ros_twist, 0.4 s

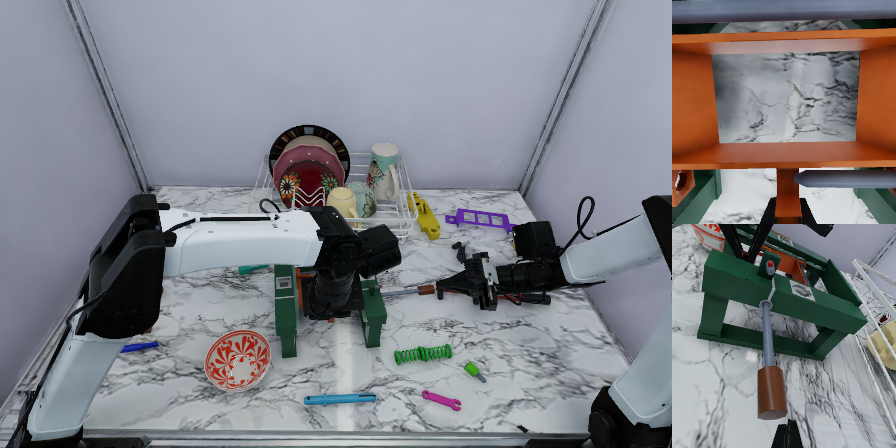R 291 -216 93, 13 94 -31, 91 1 41, 0. L 234 11 83, 28 4 -96, 14 -99 0, 12. Camera -186 11 652, 77 -1 -64, 0 -100 2

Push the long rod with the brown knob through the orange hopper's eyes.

right_twist: {linear: {x: -0.002, y: 0.021, z: 0.001}, angular: {x: -0.01, y: -0.01, z: 0.00}}
right_gripper: {position: 0.000}
left_twist: {linear: {x: 0.000, y: 0.000, z: 0.000}, angular: {x: -0.01, y: 0.00, z: 0.00}}
left_gripper: {position: 0.000}
